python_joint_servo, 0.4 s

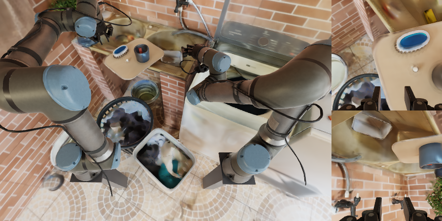R joints -51 -103 -126 24 81 -175, 600 -126 1025, 78 45 -44, -50 87 1, 32. L joints -85 -99 -91 -65 95 -25, 626 332 1051, 28 10 -96, 50 -86 5, 36. Camera -181 -37 1699, 49 2 -87, 2 -100 -2
right.servo_j([-0.891, -1.790, -2.204, 0.416, 1.413, -3.062])
right.gripper.move(0.032)
left.servo_j([-1.486, -1.726, -1.584, -1.142, 1.650, -0.438])
left.gripper.move(0.036)

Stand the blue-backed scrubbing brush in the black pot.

right.servo_j([-0.996, -1.617, -2.371, 0.461, 1.497, -3.098])
